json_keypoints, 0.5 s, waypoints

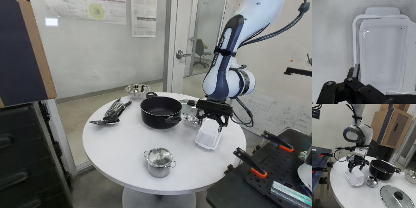R 405 -26 70, 0 1 -100, 91 42 0, 81. Camera 45 542 509, 74 -51 -45, -55 -83 2
{"arm": {"points": [404.9, -26.7, 189.7, 359.1, -47.2, 69.5, 451.2, -4.9, 69.9]}}

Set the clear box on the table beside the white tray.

{"arm": {"points": [405.2, -27.4, 188.5, 361.2, -47.4, 68.2, 450.2, -6.3, 68.8]}}
